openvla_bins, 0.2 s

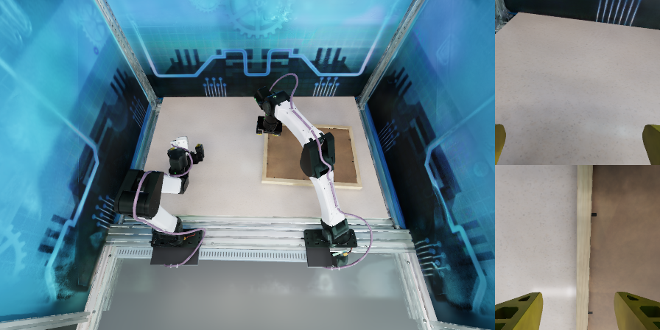R 88 -140 1018, -5 32 95, 100 9 2, 47. L -271 -78 1028, -7 -64 77, 99 -13 -2, 93. Camera 955, -2 -49 -87

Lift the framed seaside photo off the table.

128 128 128 128 127 128 126 128 128 128 128 128 128 255
